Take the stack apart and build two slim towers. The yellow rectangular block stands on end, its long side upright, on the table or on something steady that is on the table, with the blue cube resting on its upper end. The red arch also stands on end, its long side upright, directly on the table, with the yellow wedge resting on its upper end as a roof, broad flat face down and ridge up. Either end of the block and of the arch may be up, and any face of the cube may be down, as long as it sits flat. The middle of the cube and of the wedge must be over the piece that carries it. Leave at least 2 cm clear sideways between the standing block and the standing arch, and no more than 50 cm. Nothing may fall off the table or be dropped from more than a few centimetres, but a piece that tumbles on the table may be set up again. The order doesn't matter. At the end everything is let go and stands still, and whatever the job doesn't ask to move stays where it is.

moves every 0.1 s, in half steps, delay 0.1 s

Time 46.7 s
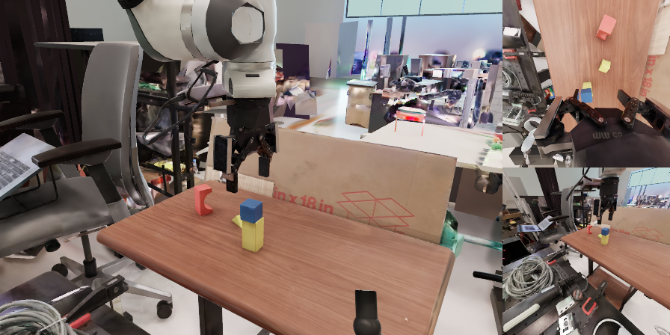C520 R499570407500600501563499577088e445442322

R489538569496530499500
R494536554496524499500
R499538538496522499500
R502534525498520500500
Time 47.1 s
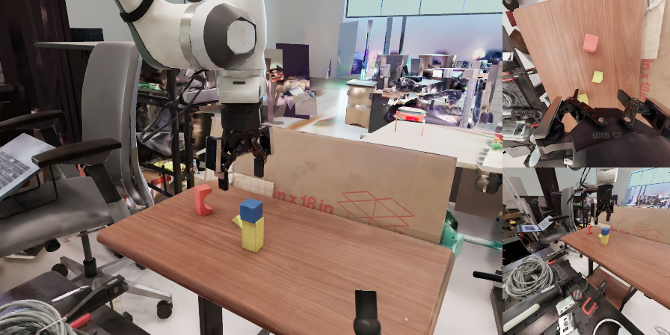C520 R497574416500600501572500569088e446446329

R503532517498520500500
R504526513498516500500
R504522513500514498500
R504516511500512498500
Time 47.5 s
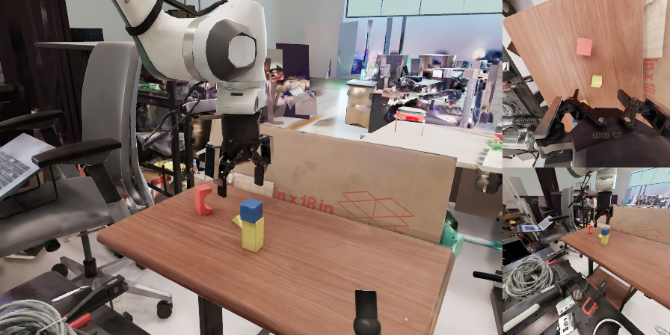C520 R496580419499600499577501563088e446450333

R504514509501514496500
R505516507501514496500
R507518505501516496500
R507516505501514496500
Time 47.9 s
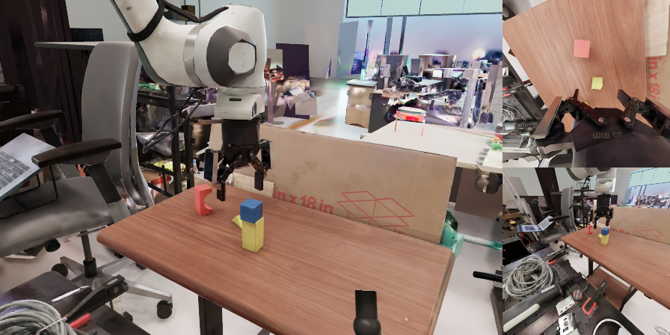C520 R496582420498600499580502560088e447451335

R509510506503512496500
R509504508503508494500
R509500506503506494500
R509500506503506494500
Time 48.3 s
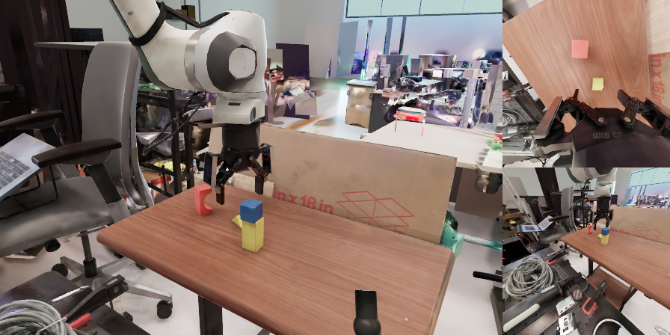C520 R496584420498600498582503557088e447452336

R509500506503504494500
R506500503
hold
hold
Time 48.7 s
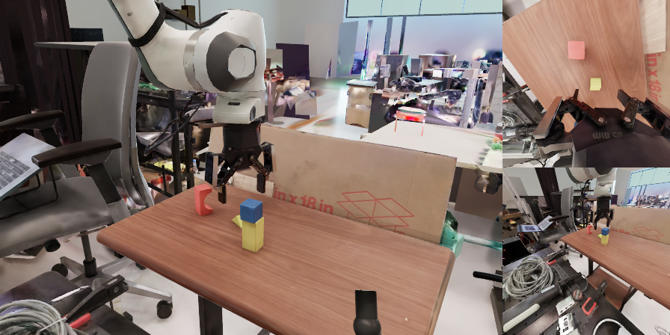C520 R497584421500600499583500555088e446452336

hold
R501500496
R499500496
R499500496
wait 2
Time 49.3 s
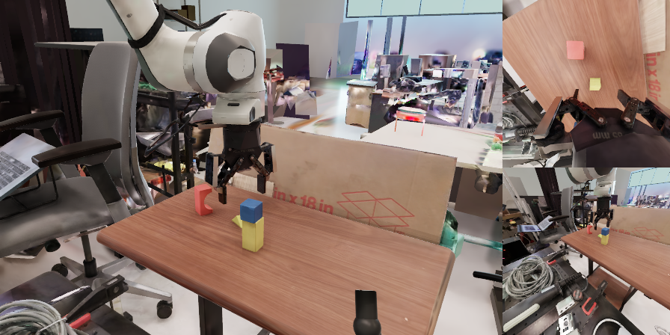C520 R497584421500600500584500555088e446452336

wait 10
R498508498
R498522498
R499542496
R500558498
R502562502
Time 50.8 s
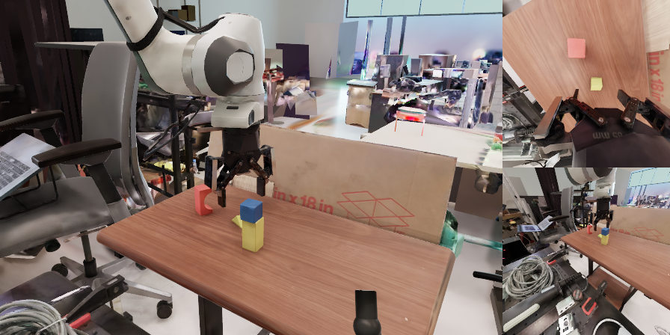C520 R496586419501600500584500555088e446453337

R503562505
R502546509
R504532511
R504518511501502504460
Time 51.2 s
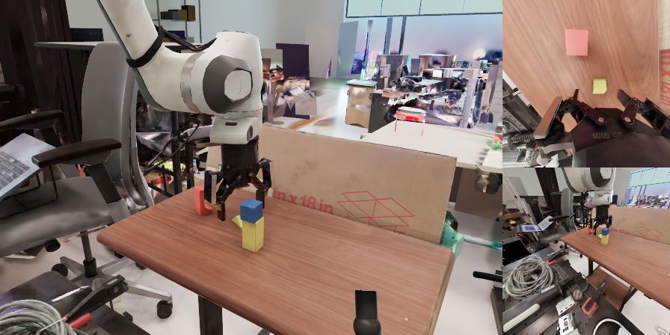C520 R496593418501600499583499555088e447455339

R504512513501502504460
R504512513501502504460
R504512513501500504460
R506512511502500502460
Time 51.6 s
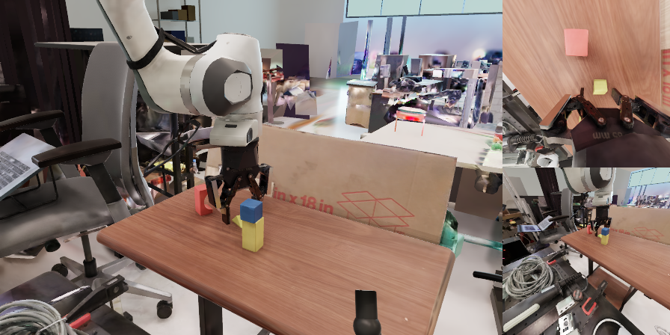C520 R496593418501600499584500555067e447456339

R504510509500500502460
R503508507500500502460
R501504504500500502463
R498502500500500502471
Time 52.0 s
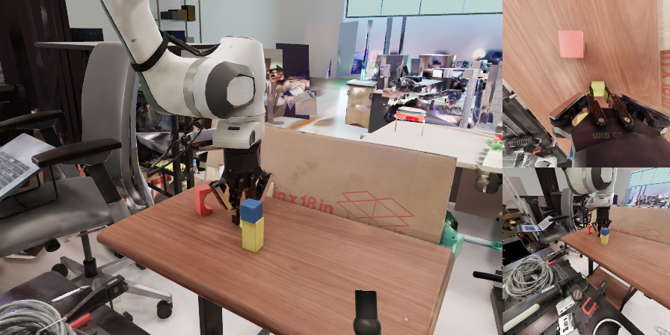C520 R497594420500600500584500554029e448457340

R498502498498500500471
R497502495498500500471
R497502495
R497502495
R497502495
R497502495
R497490495
R497478495
R496454497
R494428499
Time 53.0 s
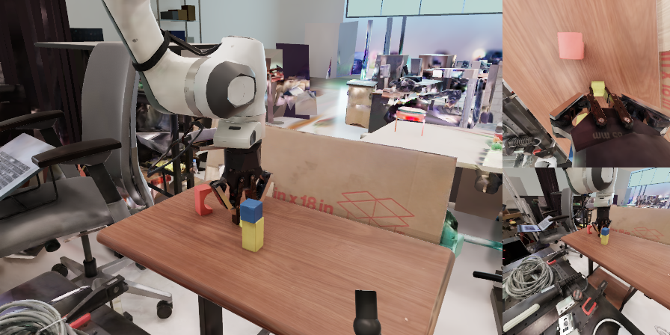C520 R497594420499600500584501554029e448457340

R487410506
R478398508
R467400512
R459408513
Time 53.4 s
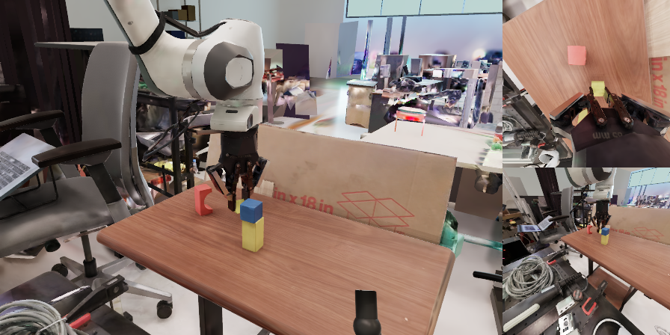C520 R495587422498600500583502555029e446454338

R452420516499504496490
R450428517499504496490
R450442519499504494490
R454454520499504494490
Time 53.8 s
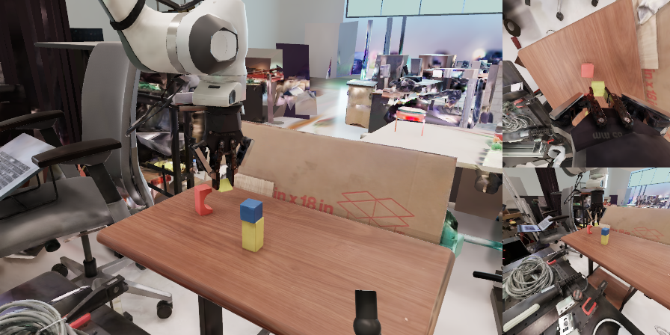C520 R485577427497600500583502555029e442450335

R465464514499504494490
R474478511499504494490
R482486507499504494490
R487490506499504494490
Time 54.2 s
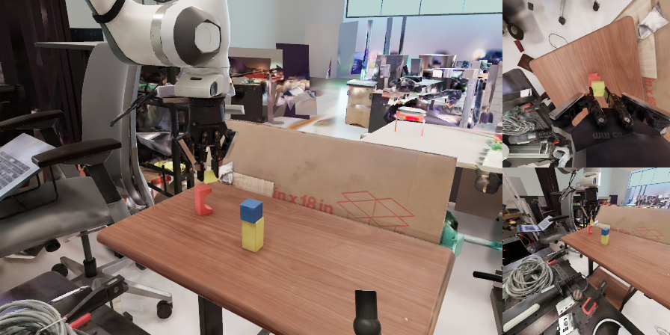C520 R478574430497600500584502555029e439449335

R491494506499504494490
R493496507499504494490
R497496504499502494490
R503498505499502494490
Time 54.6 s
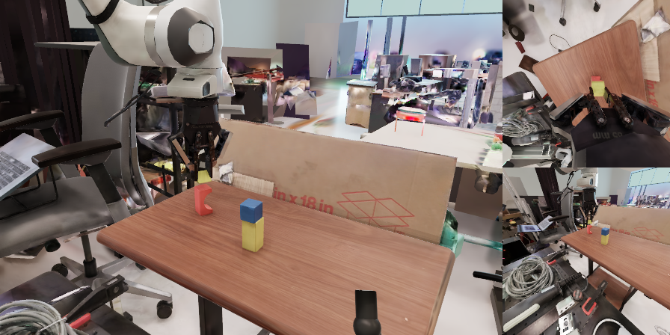C520 R475575431497600500584503554029e438450336

R508502503499502494490
R509506504501504494490
R511504504501504494490
R511500506501504492490
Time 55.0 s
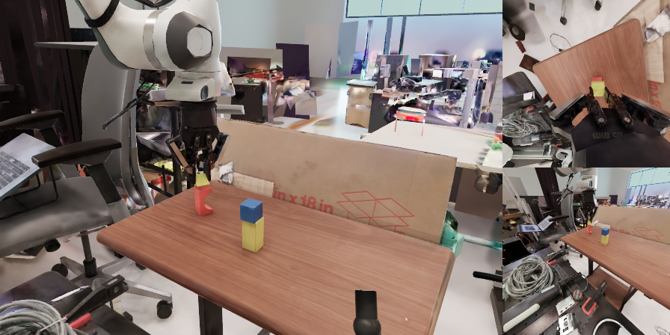C520 R474576431497600499584503554029e438450337

R510494510503502492490
R512490510503502492490
R512490510503502492490
R512490510503502492490
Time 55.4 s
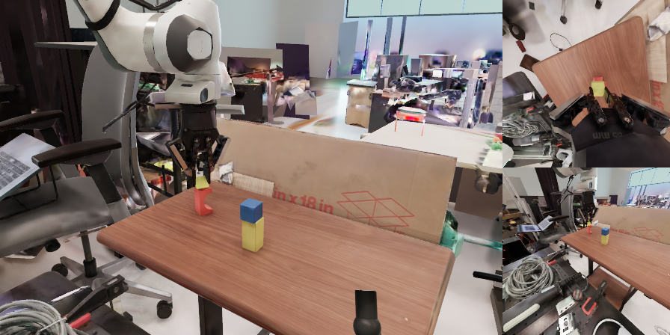C520 R474578430497600498584504554029e438451337

R510492510503502494490
R505494505
R504496503
hold
